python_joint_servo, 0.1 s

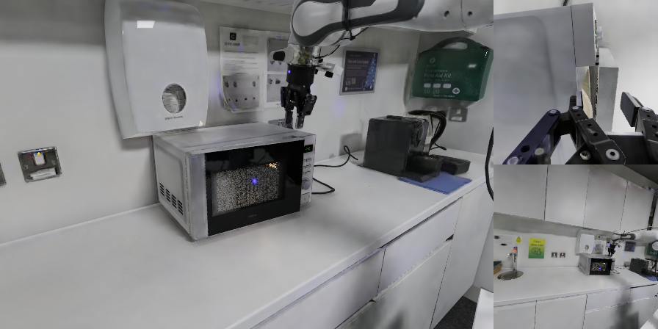R joints 4 14 -12 -80 2 103 -79, 666 -74 300, 14 -5 -99, -94 31 -15, 48. Camera 193 644 442, 64 -70 -30, -74 -68 0
arm.servo_j([0.074, 0.246, -0.210, -1.401, 0.031, 1.790, -1.380])
arm.gripper.move(0.048)

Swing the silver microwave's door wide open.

arm.servo_j([0.079, 0.232, -0.209, -1.436, 0.028, 1.812, -1.374])
arm.gripper.move(0.049)
